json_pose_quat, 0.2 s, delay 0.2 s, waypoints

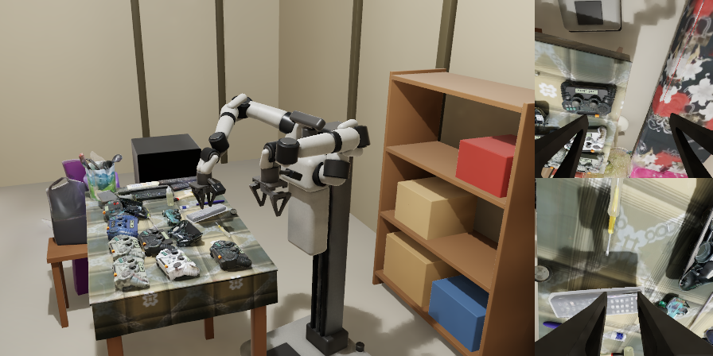R 410 -134 79, 0 0 -100, 99 11 0, 33. L 390 271 211, 0 0 -100, -1 100 0, 89. Base. Camera 1161 1433 816, -52 -79 -34, -84 55 0
{"right": {"position": [0.410, -0.134, 0.079], "rotation": [0.002, -0.668, -0.744, 0.001], "gripper": 0.033}, "left": {"position": [0.390, 0.271, 0.211], "rotation": [0.002, 0.003, -1.000, 0.001], "gripper": 0.089}, "base": [0.000, 0.000, 0.000]}

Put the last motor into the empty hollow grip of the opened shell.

{"right": {"position": [0.323, -0.146, 0.077], "rotation": [0.002, -0.657, -0.754, -0.004], "gripper": 0.032}, "left": {"rotation": [0.000, 0.001, -1.000, 0.003]}, "base": [0.000, 0.000, -0.001]}
